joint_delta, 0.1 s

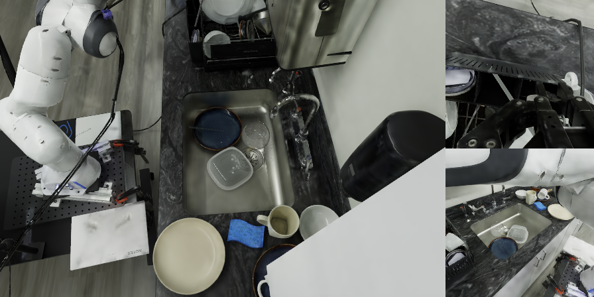R joints 38 44 14 -48 -3 90 42, 503 555 254, -9 8 -99, -9 99 9, 19. Camera 464 -521 974, 8 44 -89, 98 -20 -1

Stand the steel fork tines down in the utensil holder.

R507450490400476557517481
